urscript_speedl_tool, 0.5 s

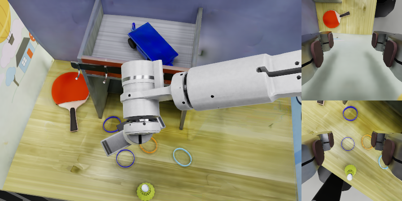R -78 936 345, -14 94 30, 90 -1 44, 101. L -425 577 433, 2 100 -1, -15 -1 -99, 102. Camera 1092, 0 89 46, 100 0 0

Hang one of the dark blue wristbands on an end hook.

speedl(in_tool([-0.095, -0.036, 0.154, 0.15, -0.11, -0.37]), a=5) # right
rq_move(0) # right
speedl(in_tool([0.000, 0.000, 0.000, 0.00, 0.00, 0.00]), a=5) # left
rq_move(0) # left
